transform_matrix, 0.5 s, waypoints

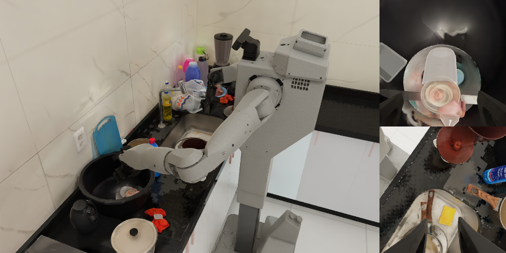R 325 -62 485, -1 51 -86, 81 51 29, 34. L 571 439 327, 26 -13 -96, -42 -91 1, 79. Camera -195 1475 1504, 31 -76 -56, -93 -38 0
right matrix: -0.587 0.810 -0.013 0.325 0.694 0.511 0.507 -0.062 0.417 0.288 -0.862 0.485; gripper: 0.034
left matrix: 0.870 -0.420 0.259 0.571 -0.399 -0.907 -0.133 0.439 0.291 0.013 -0.957 0.327; gripper: 0.079

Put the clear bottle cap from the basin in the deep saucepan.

right matrix: -0.587 0.810 -0.013 0.325 0.694 0.511 0.506 -0.062 0.417 0.288 -0.862 0.485
left matrix: 0.867 -0.446 0.220 0.594 -0.432 -0.895 -0.111 0.430 0.246 0.002 -0.969 0.239; gripper: 0.080
